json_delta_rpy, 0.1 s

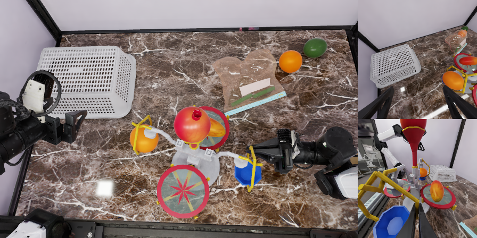R 216 -131 166, 4 100 -1, 100 -4 -3, 5. L 269 313 291, 75 -28 -59, -35 -94 0, 93. Camera -6 -5 850, 41 8 -91, 4 -100 -7

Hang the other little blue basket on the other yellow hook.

{"right": {"position": {"x": 0.3, "y": -0.2, "z": -2.4}, "grip": 0.00}}
